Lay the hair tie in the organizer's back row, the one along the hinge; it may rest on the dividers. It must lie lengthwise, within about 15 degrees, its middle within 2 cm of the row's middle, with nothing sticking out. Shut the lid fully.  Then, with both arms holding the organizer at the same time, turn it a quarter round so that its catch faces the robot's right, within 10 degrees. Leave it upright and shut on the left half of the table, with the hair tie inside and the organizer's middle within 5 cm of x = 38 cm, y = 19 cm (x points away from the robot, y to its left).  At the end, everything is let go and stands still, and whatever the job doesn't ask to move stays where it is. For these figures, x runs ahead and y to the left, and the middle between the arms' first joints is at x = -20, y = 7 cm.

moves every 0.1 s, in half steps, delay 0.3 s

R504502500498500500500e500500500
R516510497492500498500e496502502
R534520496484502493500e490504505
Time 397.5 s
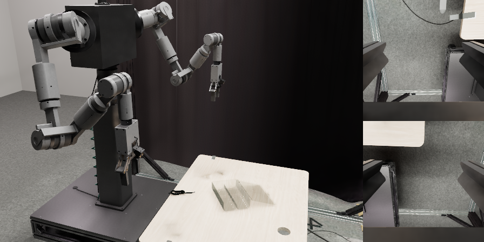C520 R456651515502600499469500405076e400613526 L548642733499600499465499406076e505609756

R550526497479502489500e486504507
R566530504477498485500e482504507
R577530515475496478500e480506507
R586530529474494472500e476506507
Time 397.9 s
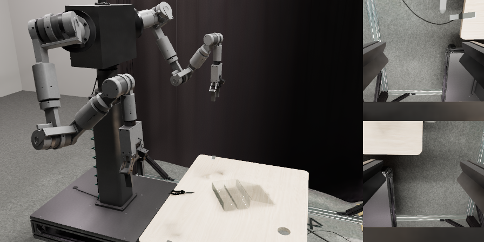C520 R463654515508599490467493406075e398613526 L548642733499600499465499406075e505609756

R593526550476488469500e474506506
R594522576482484465500e474504504
R588516601488480461500e472504502
R577512625492476461500e472504502
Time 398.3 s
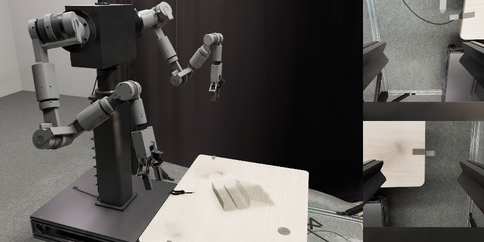C520 R482661521527593474468483407075e394614528 L548642733499600499465499406075e505609756

R562508644498472462500e474502500
R543504657504470466500e476502499
R521502658510470471500e478500499
R505500651512472475500e480500497
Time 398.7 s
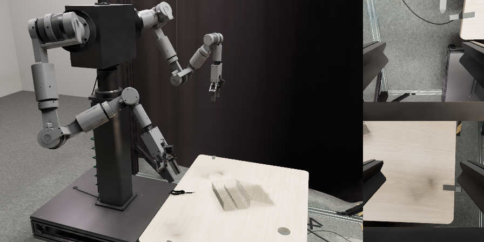C520 R499663546556579476478487403075e389615528 L548642733499600499465499406075e505609756

R490500630511474481500e484500497
R486498599509480486500e488500497
R488498559504488492500e494500500
R495498524500494498500e498500500
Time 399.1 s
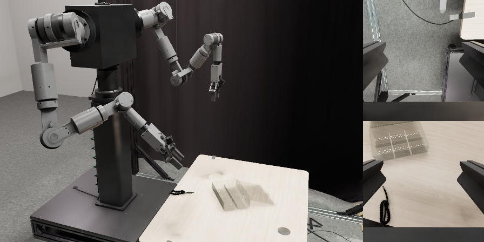C520 R501664577573568496496498400075e385615528 L548642733499600499465499406075e505609756

R498500506
hold
R498498504
R498498504
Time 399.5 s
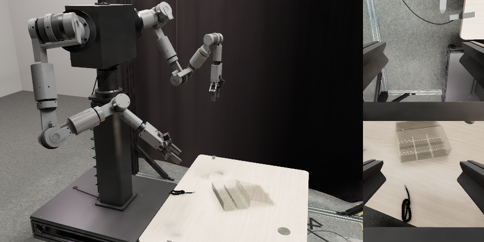C520 R500664583575566500501500400075e384615528 L548642733499600499465499406075e505609756

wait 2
R504506500e502500500
R517522491496498504500e512502501
R533544480491494510500e530502504
R552558473489492511500e546502505
R564568466489490515500e558502505
R572572460491490517500e568500506
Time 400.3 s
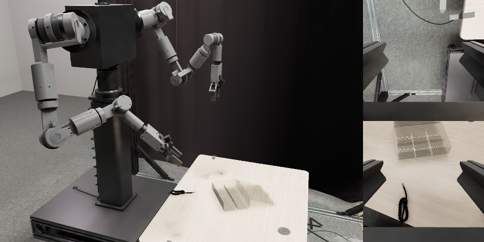C520 R505671581572570499504495400075e389616528 L548642733499600499465499406075e505609756

R581568457493492518500e574496508
R585562455497492516500e578492509
R585552459501492514500e578488507
R582540461505492512500e578486509
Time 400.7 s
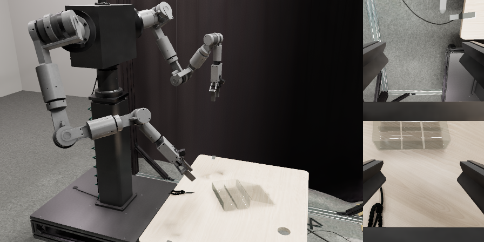C520 R518684573563578499512489401075e400615529 L548642733499600499465499406075e505609756

R580528467507494510500e574482510
R574518472510498507500e570482510
R565510482510498505500e560482508
R555504485510498503500e550482507
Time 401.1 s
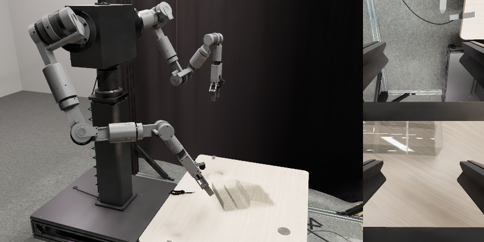C520 R535694564555583505520492402075e416613531 L548642733499600499465499406075e505609756

R543500491508500500500e538486506
R524500495e522492503
R508498500e510496503
hold
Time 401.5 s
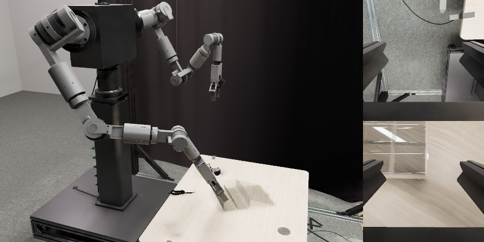C520 R546696561553584511521499402075e426610532 L548642733499600499465499406075e505609756

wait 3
R506510500500500500491
R514522503500500500491
R516522505502500500482
R512514505502500500487
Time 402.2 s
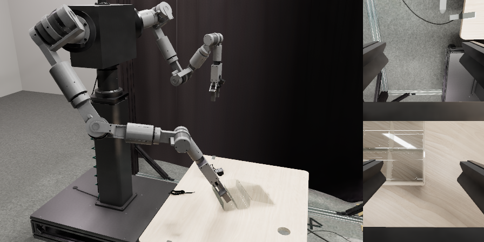C520 R547697561553584511521500402074e429609533 L548642733499600499465499406075e505609756

R512516503500500500482
R514522503500500500482
R516522505500500500485
R514514505500500500494
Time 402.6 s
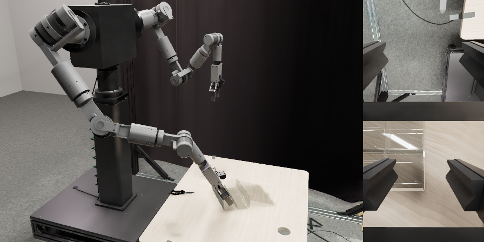C520 R550701561553584511521500402049e432608535 L548642733499600499465499406075e505609756

R512510505
R510514503
R506508502500500500491
R502500502500500500491
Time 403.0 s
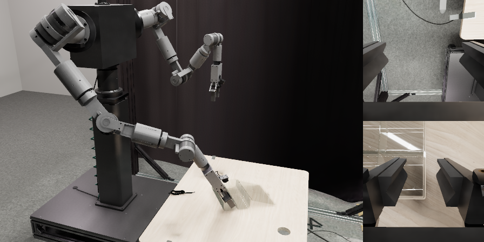C520 R553705562553584512521500402034e435606538 L548642733499600499465499406075e505609756

R500500500500500500482
R500502500500500500484
R502500500500500500486
R500500500500500500491
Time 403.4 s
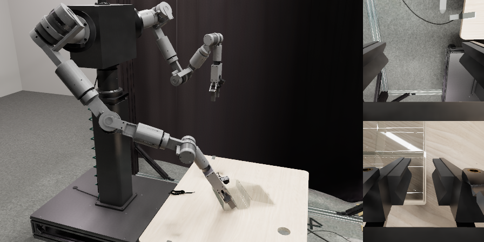C520 R553706562553584512521500402015e437606539 L548642733499600499465499406075e505609756

hold
hold
hold
hold
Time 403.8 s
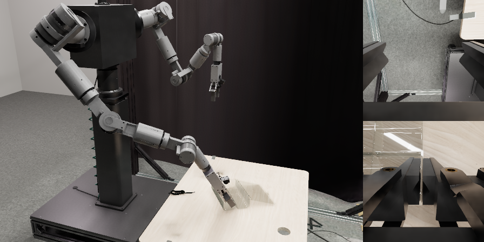C520 R554706562553584511521500402002e436606539 L548642733499600499465499406075e505609756

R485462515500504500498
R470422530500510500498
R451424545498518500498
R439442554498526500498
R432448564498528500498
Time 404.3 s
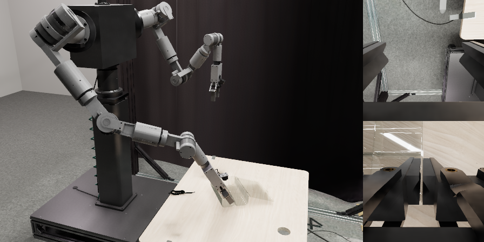C520 R550698566553584510518501402002e432608540 L548642733499600499465499406075e505609756

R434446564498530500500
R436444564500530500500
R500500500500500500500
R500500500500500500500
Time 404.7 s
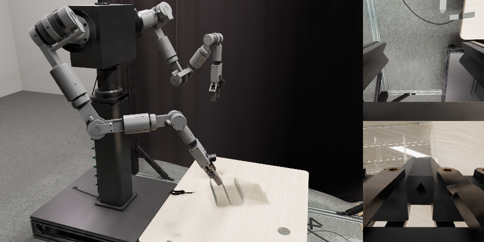C520 R536683580554584496492500400000e422613548 L548642733499600499465499406075e505609756

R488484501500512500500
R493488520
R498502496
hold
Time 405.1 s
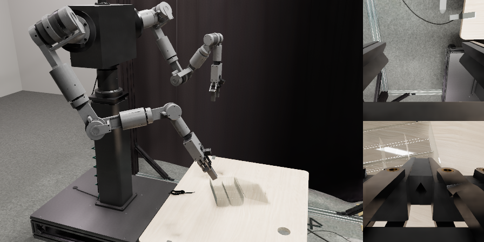C520 R535681583554584495490501401000e420614553 L548642733499600499465499406075e505609756

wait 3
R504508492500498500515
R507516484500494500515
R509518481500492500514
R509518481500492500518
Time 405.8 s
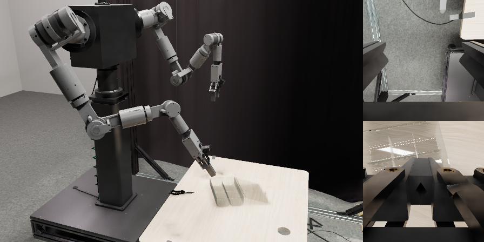C520 R535682581554584495490500401000e419614553 L548642733499600499465499406075e505609756

R507520480500494500516
R507520480500494500511
R509518481500494500517
R509516483502494500516
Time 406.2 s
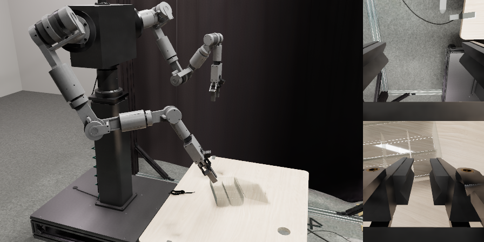C520 R536686577554584497495500400027e420614549 L548642733499600499465499406075e505609756

R507514484500494500512
R505512486
R505512488500496500516
R505510490500494500516
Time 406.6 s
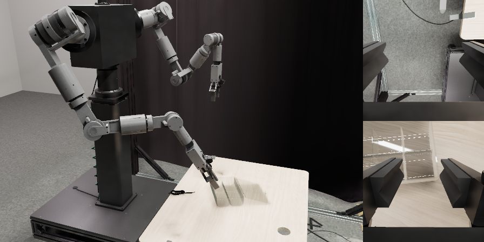C520 R538690573554584500500500400043e420613545 L548642733499600499465499406075e505609756

R505508488500496500512
R505508490
R504508492500498500500
R502508494
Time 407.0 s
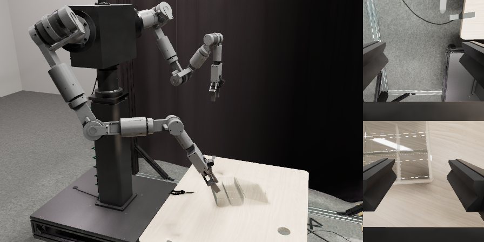C520 R539692571554584502503500400058e421613543 L548642733499600499465499406075e505609756

R502506494502498500500
R502504494500496500516
R502506494500498500516
R502506496500498500512
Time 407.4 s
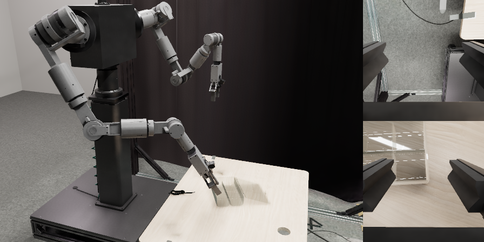C520 R540693570554584503505500400058e421613541 L548642733499600499465499406075e505609756

R502504496
R502504496
R502502496
R500502496
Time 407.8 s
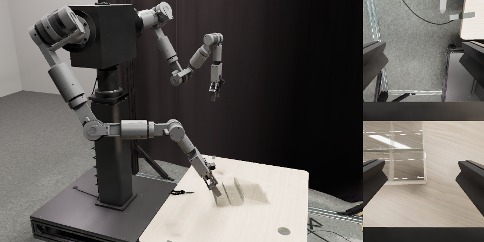C520 R540695569554584504507500400073e422613540 L548642733499600499465499406075e505609756

R502504496500498500500
R502504496
R502504496
R500504498
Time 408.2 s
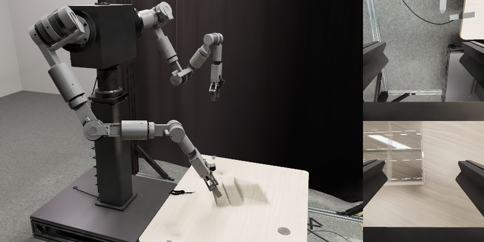C520 R540695568554584504507500400073e422612540 L548642733499600499465499406075e505609756

R500502498500498500500
R500502496
R502504496
R502504496
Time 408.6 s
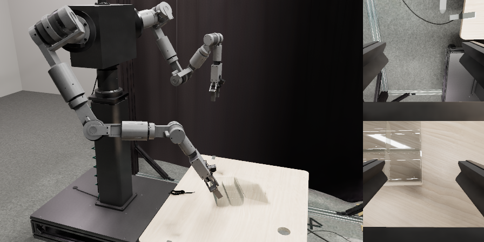C520 R541696568554584504508500400073e422612539 L548642733499600499465499406075e505609756

R502502498500498500500
hold
hold
hold
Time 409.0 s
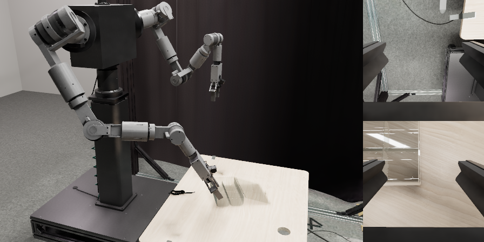C520 R541696567554584505509500400073e422612539 L548642733499600499465499406075e505609756

hold
R506510502500500500491
R512520503500500500491
R514524503500500500482
R512518505500500500490
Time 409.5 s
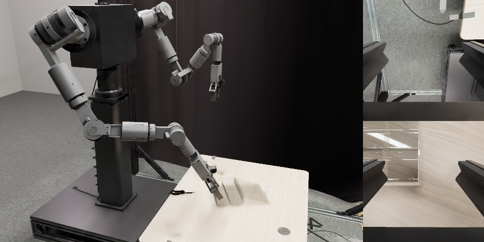C520 R542697566554584505509500400072e423612539 L548642733499600499465499406075e505609756

R512518503500500500482
R514522503500498500482
R514524505500498500484
R512518505
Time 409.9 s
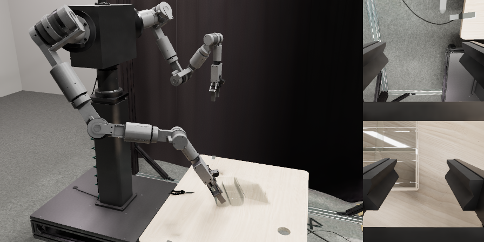C520 R544702567554584504509500400050e426611540 L548642733499600499465499406075e505609756

R510514503
R510514503
R508508502500500498491
R502502502500500500491
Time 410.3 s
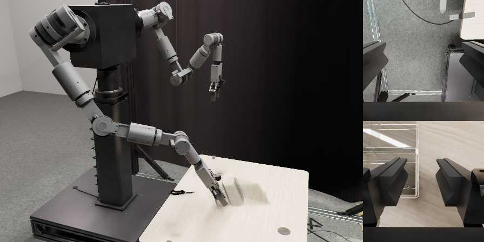C520 R546706567554584505510500400032e429610542 L548642733499600499465499406075e505609756

R500500500500500500482
R500500500500500500484
R500500500500500500486
R500500500502500500492
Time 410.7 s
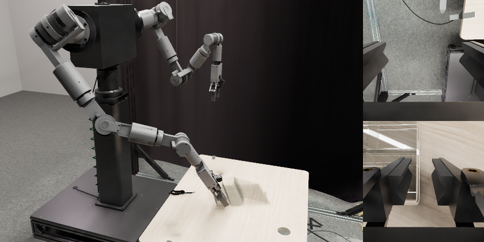C520 R547707568554584505510500400019e431609543 L548642733499600499465499406075e505609756

hold
hold
hold
R487464511500504500498
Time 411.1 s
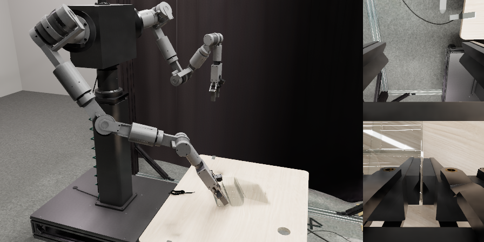C520 R547707568554584506511500401002e430609543 L548642733499600499465499406075e505609756

R477428523500506500498
R460432540500514500498
R447446549500522500498
R442452559498522500498
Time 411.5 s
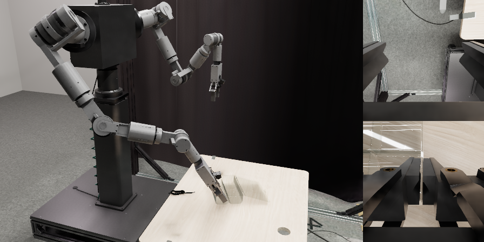C520 R545700570554584504508500400002e427611544 L548642733499600499465499406075e505609756

R443452557498524500498
R442450559500524500498
R442450559500524502498
R468470536500514500498
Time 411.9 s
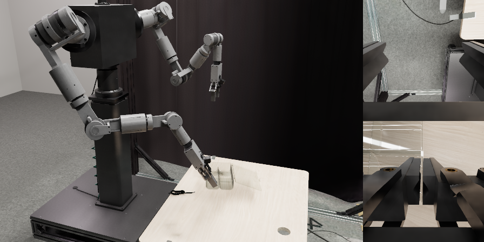C520 R533689581554584494489500401002e418614554 L548642733499600499465499406075e505609756

R491494512e500500500
Re505500486
hold
hold
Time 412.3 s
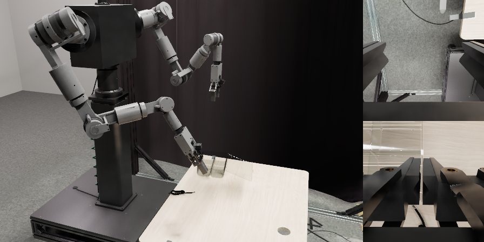C520 R526683588553584488478499402002e414615563 L548642733499600499465499406075e505609756

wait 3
R491510510e500500502
R472534532502506502498e495500514
R451558555500512504498e490500527
R436568568500512502498e488498535
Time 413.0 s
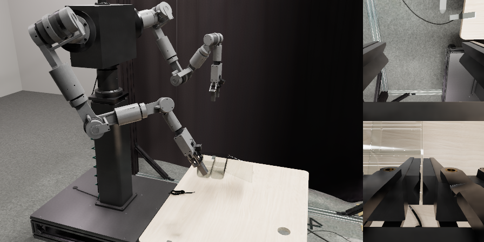C520 R526683588553584488478500402002e414615563 L548642733499600499465499406075e505609756

R436564566498510500498e486500533
R447550555498508498498e490498529
R466530534498504498498e493498520
R487512513e497498510
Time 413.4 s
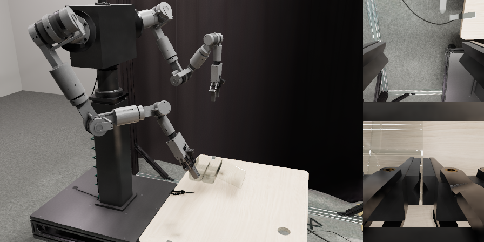C520 R514696601550585483468500405002e412615568 L548642733499600499465499406075e505609756

hold
hold
hold
hold
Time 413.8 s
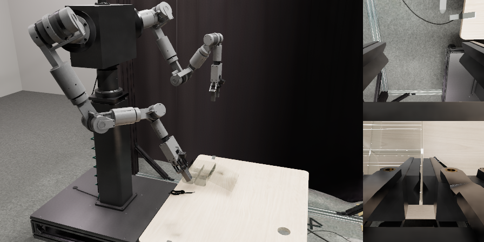C520 R509701606550584482467499406002e410615571 L548642733499600499465499406075e505609756

R500512500
R500524500
R500520500
R500516500e517500489
R502518500e521498487
R502514500
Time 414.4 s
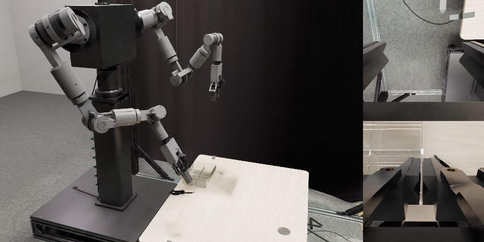C520 R509704605550585481466499406002e411615571 L548642733499600499465499406075e505609756

R500508500
R500504500500500500522
R500500500500500500522e508500494
R500500500500500500519
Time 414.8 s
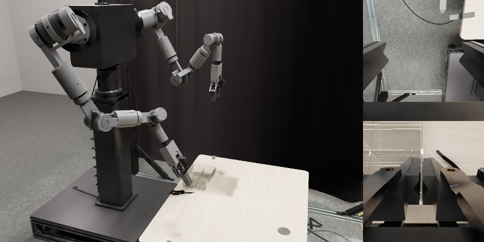C520 R509707606550584482466500406002e413614570 L548642733499600499465499406075e505609756

hold
hold
hold
hold
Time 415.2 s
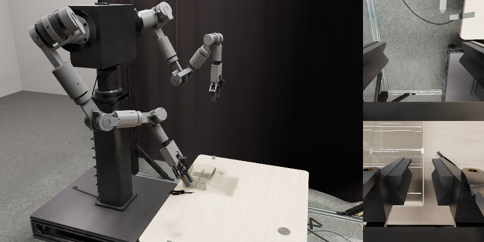C520 R510707606551584482466500406023e414614569 L548642733499600499465499406075e505609756

R498456500500500500511
R496412502500500500511
R488436495501494510515
R481476485503486520508
R481488481503482522512e533498446
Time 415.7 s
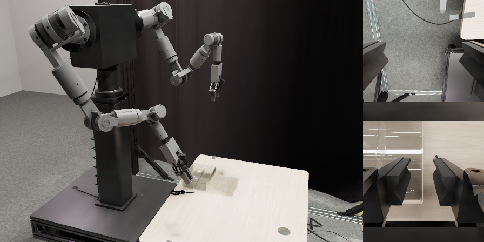C520 R510697606551584482467500406032e414615567 L548642733499600499465499406075e505609756

R481484483503482522508e539494446
R483484481503482522513
R483484483505482522509
R481484483505482522513
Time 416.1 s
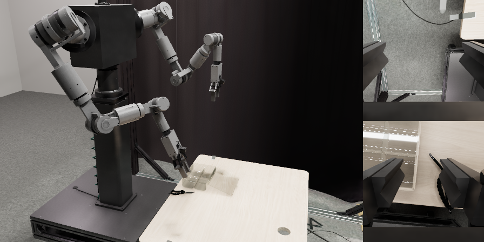C520 R505693603539592489480497402044e418614560 L548642733499600499465499406075e505609756

R481484483503482522509
R490490491501490512506
R500496498
hold
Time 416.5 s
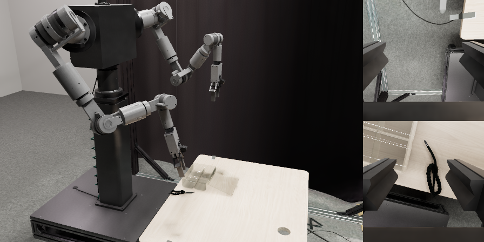C520 R501690600524597496495497400058e424613554 L548642733499600499465499406075e505609756

hold
R498510496500498504500e502500504
R497538488499492512500e501498510
R489566481501484518500e503498518
R479580483503482522500e501498520
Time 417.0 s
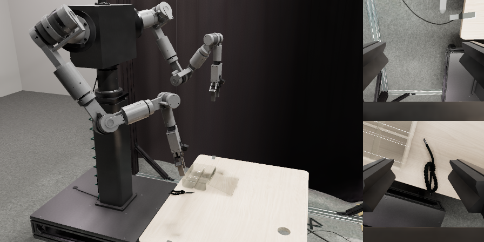C520 R501690599522597496496497400059e426612553 L548642733499600499465499406075e505609756

R471576488505484522500e503496522
R476550497505490514500e501498514
R490520499502498506500e500500504
hold
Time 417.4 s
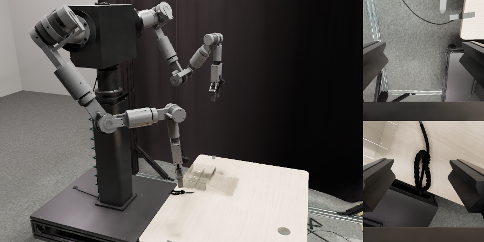C520 R497705595507600500510499401059e426612556 L548642733499600499465499406075e505609756

hold
hold
hold
R500502500500500500495
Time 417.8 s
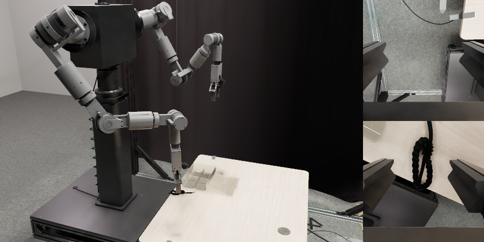C520 R495708595504600501511500401059e427611558 L548642733499600499465499406075e505609756

R500504500500500500495
R498504500500500500495
R500504500500500500492
R500506500500500500492
R500506500500500500492
R500504500500500498494
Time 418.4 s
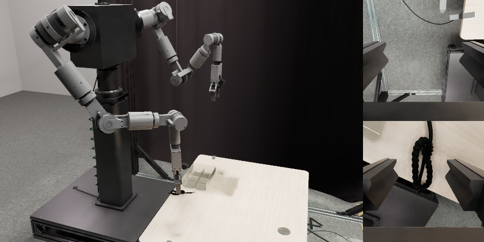C520 R495708595504600501511500401052e427611558 L548642733499600499465499406075e505609756

R500504498500500498495
R500504500e507498490
R500506500e511498491
R500506498
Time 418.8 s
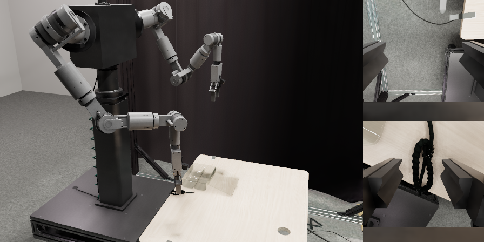C520 R496709596505600501511500401040e427611557 L548642733499600499465499406075e505609756

R502504498
R500504500
R500506500
R500506500
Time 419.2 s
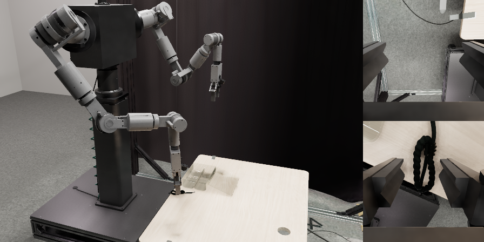C520 R495710596505600501511500401040e427611556 L548642733499600499465499406075e505609756

R500504500
R500504500
R500506500
R500506500
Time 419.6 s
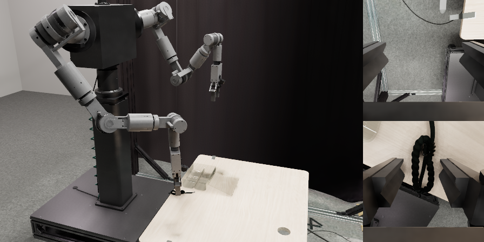C520 R495711595505600501511500401040e427611556 L548642733499600499465499406075e505609756

R500504500
Re508498492
R500504500e509498490
R500504500
